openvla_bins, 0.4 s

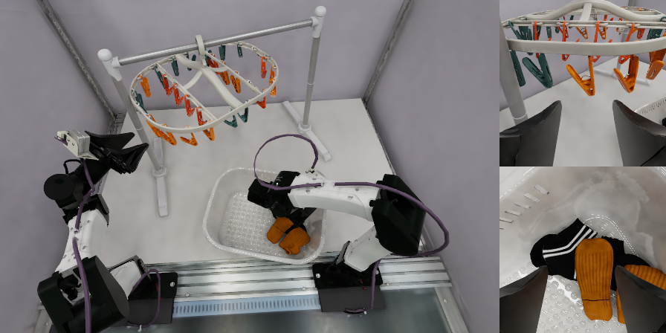R 134 121 858, 40 -2 91, 68 68 -28, 70. L -304 -68 708, 60 -77 21, 77 50 -39, 56. Camera 881, -3 -56 -83

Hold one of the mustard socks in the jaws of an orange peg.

131 132 135 116 132 138 202 128 128 128 128 128 128 160
